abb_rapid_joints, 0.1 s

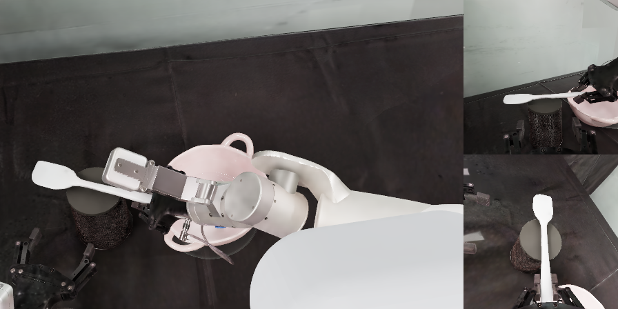R joints 53 15 -76 -92 35 47 -5, 458 150 119, 50 59 -64, 86 -37 34, 16. L joints 31 54 10 -103 -39 -30 -4, 392 265 128, 91 -41 -3, -41 -91 0, 70. Camera -102 99 1055, 55 -7 -83, -13 -99 0
T_ROB_R: MoveAbsJ [52.8,15.5,-75.6,-92.3,35.1,46.8,-4.6], vmax, fine, tool0;
T_ROB_R: g_MoveTo 15.6;
T_ROB_L: MoveAbsJ [31.0,53.6,9.9,-103.3,-39.4,-30.2,-4.3], vmax, fine, tool0;
T_ROB_L: g_MoveTo 70.4;

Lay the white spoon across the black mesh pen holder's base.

T_ROB_R: MoveAbsJ [52.0,16.1,-76.3,-91.7,34.6,45.3,-4.6], vmax, fine, tool0;
T_ROB_R: g_MoveTo 0.0;
